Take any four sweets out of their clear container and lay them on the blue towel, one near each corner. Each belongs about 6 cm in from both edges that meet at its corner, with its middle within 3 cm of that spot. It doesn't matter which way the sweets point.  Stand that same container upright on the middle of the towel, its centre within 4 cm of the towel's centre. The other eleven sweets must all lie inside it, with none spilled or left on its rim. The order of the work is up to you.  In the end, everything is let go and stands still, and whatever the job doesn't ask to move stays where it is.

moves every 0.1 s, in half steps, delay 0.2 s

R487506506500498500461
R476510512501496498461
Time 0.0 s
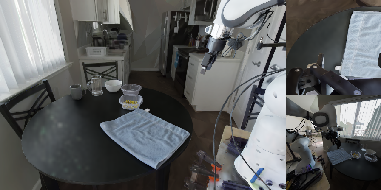C524 R578552430488598513438503422085e643471317

R444522527501490496463
R415534542500486496473
R385546558498482493482
R367552570497480490491
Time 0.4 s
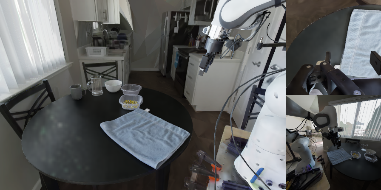C524 R574553432488598514440504420060e641469320

R358556582498480488500
R354558587498478488500
R355560591498478488500
R355560591498476488500
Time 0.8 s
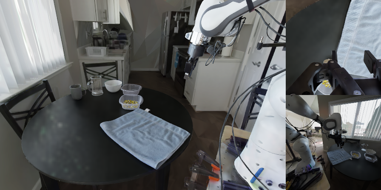C524 R557560438489598514448506415046e631461336

R354560593498476488500
R354560593500476489500
R353560595500476489500
R351560594502476490500
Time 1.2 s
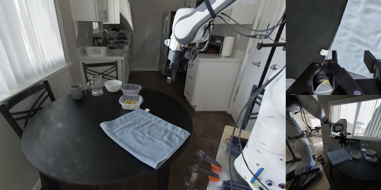C524 R536569448492599512458507409046e609458354

R349560593502476490500
R346560590502476490500
R346560590502476490500
R346560586500474489500
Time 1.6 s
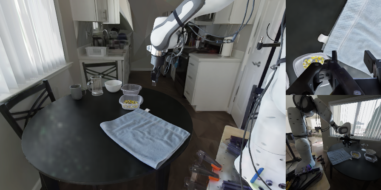C524 R516577458495599512469510405046e587462366

R349564584497474490500
R351566583497474490500
R368576579497476492500
R381584573497480492500
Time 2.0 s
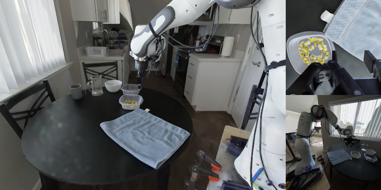C524 R495585468498599513482513403046e568474376

R409588561496486494500
R432586548494492498500
R455568534496496500500
R472550523
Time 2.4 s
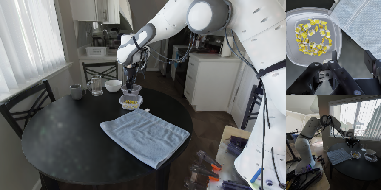C524 R480598476501599514491514401046e555489385

R481522516
R485504511
R486494509
R487492506496498505500
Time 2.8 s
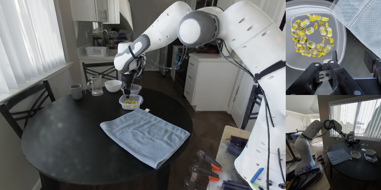C524 R477607479503599513492513401046e551497388

R490494505497498503500
R490496503
R495498502
R497500503
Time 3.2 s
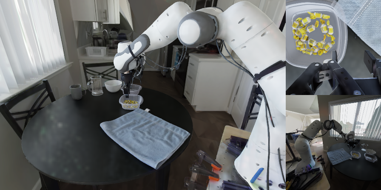C524 R476606479502599513492513401046e551498389

hold
hold
hold
hold
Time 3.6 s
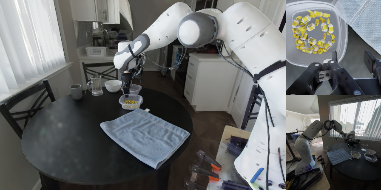C524 R476606480501599512493512401046e551499390

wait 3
R504512500504500500500
R508526501509500499500
R514552503522500500500
R517574507533500498500
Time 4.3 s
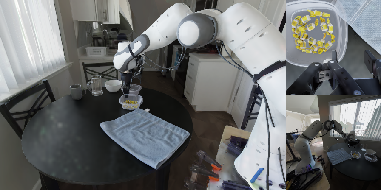C524 R476606480501599512493512401046e551499390

R522590509529500496500
R522596511523502496500
R518582516516502498500
R516568526514502497500
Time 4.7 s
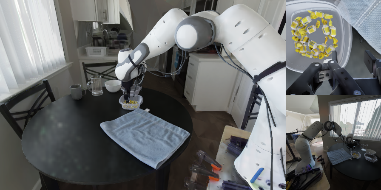C524 R477617480501598521494521402046e548501388

R513546527512502498500
R506532524509502499500
R501514520509502499500
R499504519508502501500
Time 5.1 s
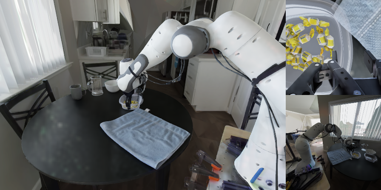C524 R479629481502597523494523403046e546507389

R498498516508502501500
R500496515508502501500
R500496515508502501500
R501496513508502501500
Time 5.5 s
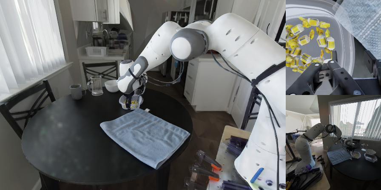C524 R479630482502597524494524403046e546509390

R503498510506500500500
R504500506
R504500501
hold
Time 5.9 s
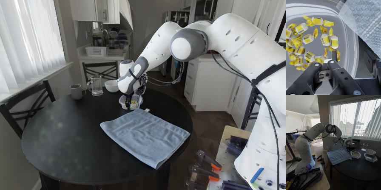C524 R478630484502596526493526404046e546509390

R503500497
R503500497
R503500497
R501498496
R501498496
R501496498
R501496498
R501496498500500500460
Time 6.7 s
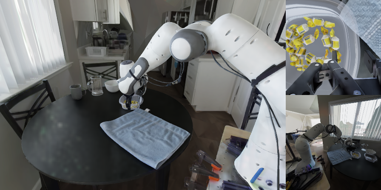C524 R479630484502596527493527404046e545509390

R501496498500500500460
R501496498500500500460
R501496498500500500466
R501496498500500500475
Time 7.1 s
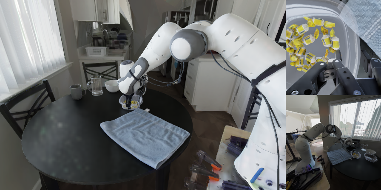C524 R479630484502596527493527404030e545509390

R501496496500500500483
R501482496500500500483
R501466498500500500483
R499448497
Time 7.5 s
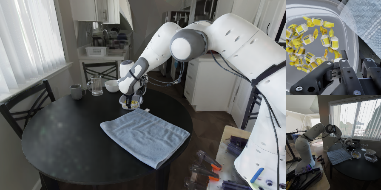C524 R479630484502596527493527404017e546509390

R501436498
R504442495
R507454492
R508474490
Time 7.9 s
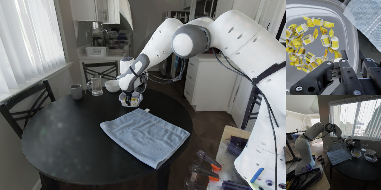C524 R478624485500596528493528404017e547505389

R506488490
R506498491
R505500493
R504498495
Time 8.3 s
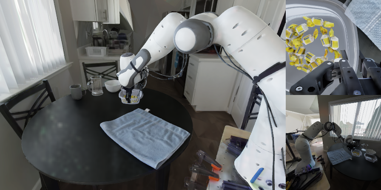C524 R478619485500596528492528404017e548502388

R503498497
R503496499
hold
hold
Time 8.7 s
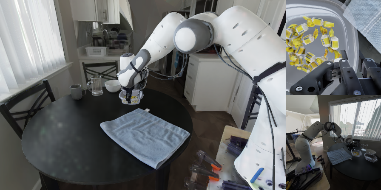C524 R479620484501596527493527404017e548502388

hold
hold
R497502503
R497502503
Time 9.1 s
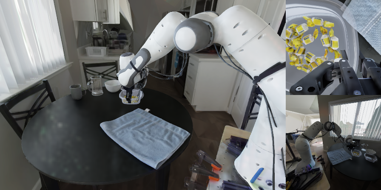C524 R479619484502596527493527404017e548501388

R497502503
R501502486
R507504471
R518504432
R531502398
R543496364
R552492340
R559488328
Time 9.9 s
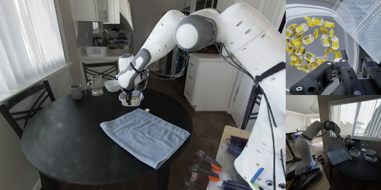C524 R480620476503596527495527404017e548498384

R566488322
R568486321500504504490
R570486323500504504490
R569486325500504506490
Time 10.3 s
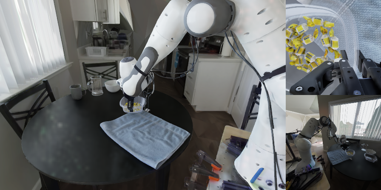C524 R485621454504596527496527404017e550488372

R566486326500504506490
R564488332499504508490
R563490335499504508490
R553502360499504508490
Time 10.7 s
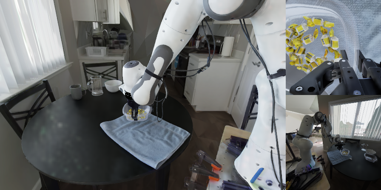C524 R493620429505596528496528404017e555478360

R546514383497504507490
R531528426497504507490
R519536462499504508490
R511534489499504508490
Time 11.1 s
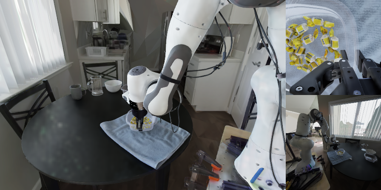C524 R499622409505596528496528404017e559473351

R503534499500504506490
R500528500500504506490
R496520500500506506490
R494514500500506506490
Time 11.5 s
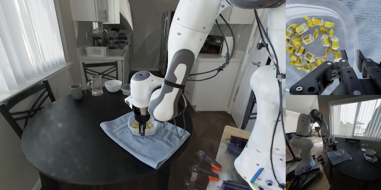C524 R502626406504596527496528404017e558474350

R492510499499504508490
R492508499499504508490
R492508499500504506490
R496508499499504504490
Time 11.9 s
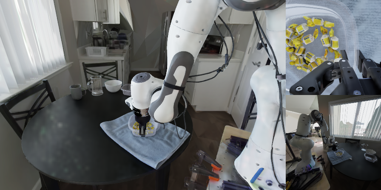C524 R502627406504596528495528404017e557475350

R499506497
R499504497
hold
hold
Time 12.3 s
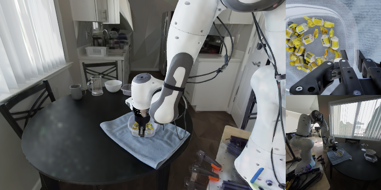C524 R501628406502596527493527404017e556475351

hold
R501482492500500500518
R501462487500500500518
R500422485500504500518
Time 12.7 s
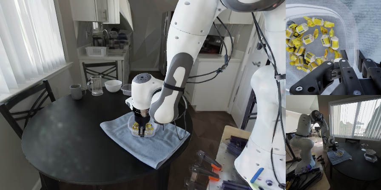C524 R501628406502596527493527404017e557475351

R500386483500508500511
R505390498499532497500
R510408513498554499500
R514440536499570497500
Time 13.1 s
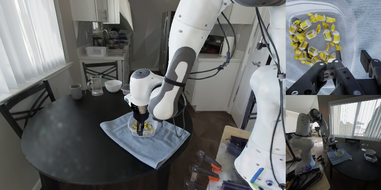C524 R499621405502596528489528405035e560472350

R513464550499578497500
R507480559500580496500
R500486565500582496500
R498492566502578494500
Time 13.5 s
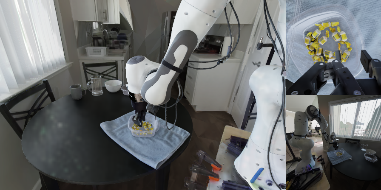C524 R501612410510597524458526413035e566468351

R496494565502572494500
R495496556502560494500
R497496546500550494500
R498496533500536494500
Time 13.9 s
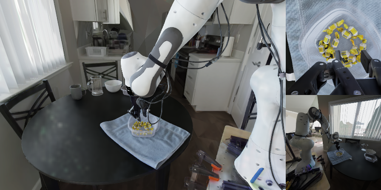C524 R501611418517597518428525435035e562471352

R499494523500526494500
R499494514500516494500
R500492506500510494500
R500492504500506496500
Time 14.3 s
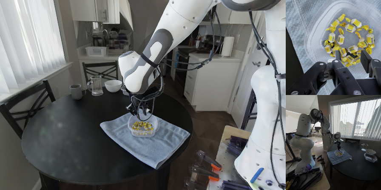C524 R500611423521597515418526450035e558474354

R501492503
R503492503
R501492503
R501494503
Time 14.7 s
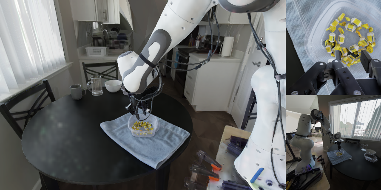C524 R500611424522596514416526452035e557475354

hold
hold
hold
hold
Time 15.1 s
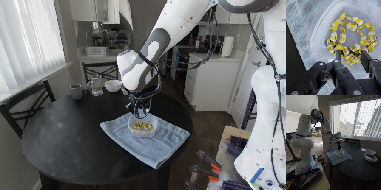C524 R500610424523596514416527453035e557475354

hold
hold
hold
hold
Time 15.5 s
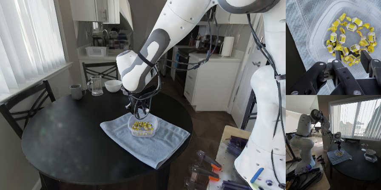C524 R500610424524596514416527452035e557475353

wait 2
R502510501500508500485
R505520504500518500485
R512546509500526500488
R518570516501530498500
R522588520501522498500
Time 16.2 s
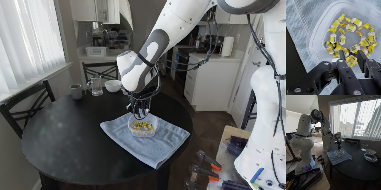C524 R501611424524596512414527456022e556476353

R520600521502512501500
R512590520
R507574516
R502554512
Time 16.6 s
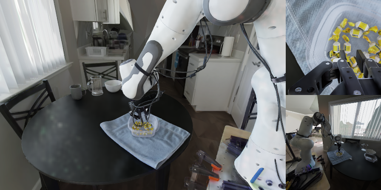C524 R505622425526596510410528466021e551481354

R497538507
R495530507
R495528507
R495522507
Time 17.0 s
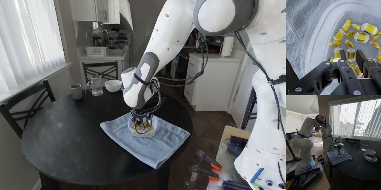C524 R507630426527596510410529467021e546485356

R493516506
R491510505
R490508505
R490508505
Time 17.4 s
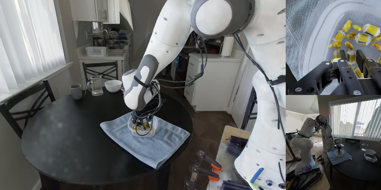C524 R508632426527596510410529468021e546486357

R491508505
R494506504
R499504504
hold
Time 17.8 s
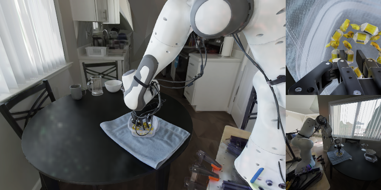C524 R507633427526596510410528467021e546487357

hold
hold
hold
hold
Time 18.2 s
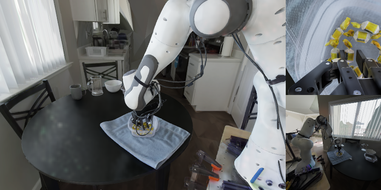C524 R507633427525596510410527466021e546487358

hold
R500500500501500498479
R500500500501500498479
R500500500501500498482
R500500500501500498486
R500500500501500498486
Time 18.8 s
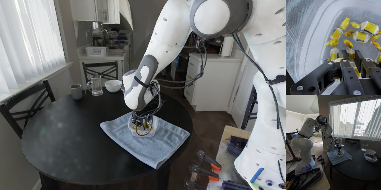C524 R506633427525596510410527466014e546487358

R501500498501500498486
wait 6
R498480499
R494462498
R488432497
R485406494
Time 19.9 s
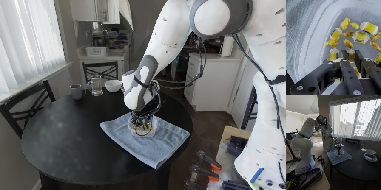C524 R506633427526596510410528466014e546487358

R487392490
R492388488
R498406488
R504426491
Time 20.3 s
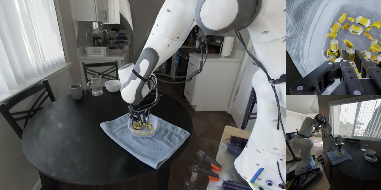C524 R503623427527596511411529466014e548483355

R507454492
R510472491
R512484492
R512488492
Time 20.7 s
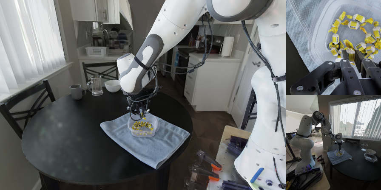C524 R502614427526596510410528466014e553478355

R511488494
R511488494
R509488493
R507490494
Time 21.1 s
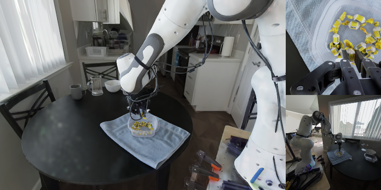C524 R502614427526596511410529466014e554478355

R504492495
R501496496
hold
R499504502
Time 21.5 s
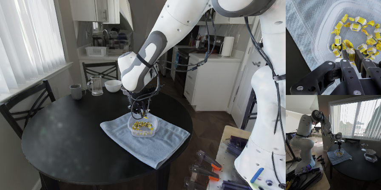C524 R503612426526596510410528466014e556476355

R497504503
R497504503
R496504505
R496504505
R496504505
R496504505
R496504505
R494504521499500502490
R492504538499498504490
R488504575498496506490
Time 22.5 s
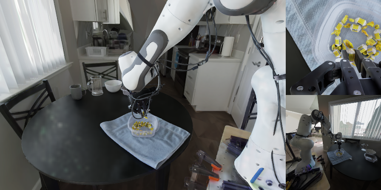C524 R503612425526596510410527466014e556476355

R484506607494492509490
R478508638492490510490
R472510654491488512490
R466514663490488513490
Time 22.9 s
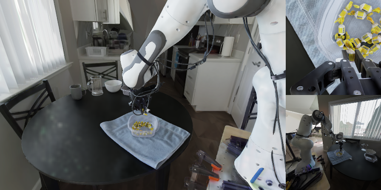C524 R503611435523597511410525465014e555477359

R462520661489486513490
R463542642489488511490
R464562625487488510490
R468590582489490506490
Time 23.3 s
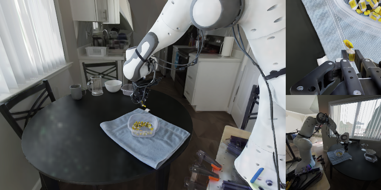C524 R501611459516598510410519460014e552484371

R471610547490492503490
R474606518493494502490
R474592507495496502490
R474568505496496505490
